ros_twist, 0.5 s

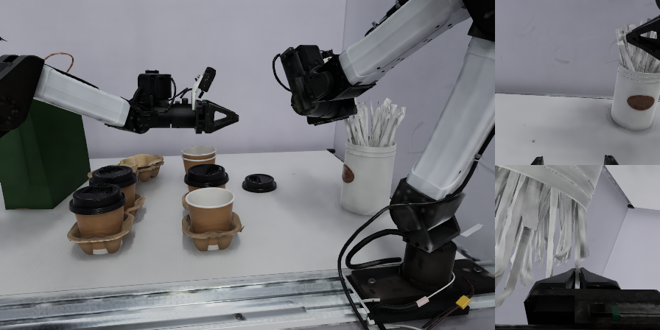R 339 -400 225, 70 -69 -18, 62 72 -32, 4. L 427 -158 194, 7 -100 -5, -100 -8 1, 36. Camera -395 -84 339, 94 -13 -31, -13 -99 0

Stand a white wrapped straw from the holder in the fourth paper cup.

right_twist: {linear: {x: 0.031, y: 0.027, z: 0.134}, angular: {x: 0.00, y: 0.00, z: -0.01}}
right_gripper: {position: 0.002}
left_twist: {linear: {x: 0.000, y: 0.000, z: 0.000}, angular: {x: 0.00, y: 0.00, z: 0.00}}
left_gripper: {position: 0.036}
